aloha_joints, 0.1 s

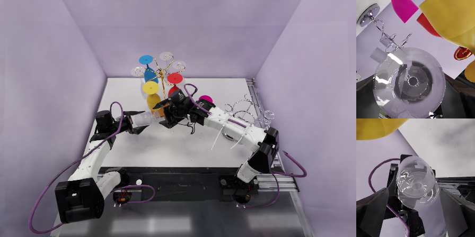R joints 52 98 92 -38 -1 106, 267 104 262, 44 59 -68, -62 -35 -70, 74. L joints 8 59 31 -5 55 -106, 274 184 214, 59 -74 -32, 69 25 68, 68. Camera -110 11 858, 51 0 -86, 0 -100 0
[0.137, 1.036, 0.536, -0.096, 0.952, -1.842, 0.75, 0.908, 1.704, 1.600, -0.661, -0.010, 1.852, 0.81]

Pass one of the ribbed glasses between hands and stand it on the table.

[0.136, 1.034, 0.539, -0.083, 0.952, -1.842, 0.64, 0.903, 1.619, 1.601, -0.766, -0.004, 1.839, 0.82]
